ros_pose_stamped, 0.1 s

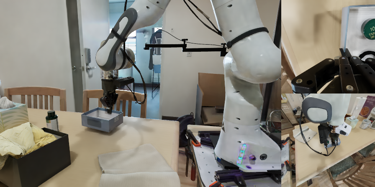R 541 -191 73, 2 0 -100, 25 97 0, 3. Camera 252 613 363, 16 -96 -23, -99 -16 1
pose: {position: {x: 0.5413, y: -0.1906, z: 0.0730}, orientation: {x: 0.129, y: 0.992, z: -0.001, w: 0.010}}
gripper: {position: 0.0028}

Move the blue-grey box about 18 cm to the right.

pose: {position: {x: 0.5456, y: -0.2098, z: 0.0606}, orientation: {x: 0.124, y: 0.992, z: 0.000, w: -0.001}}
gripper: {position: 0.0000}
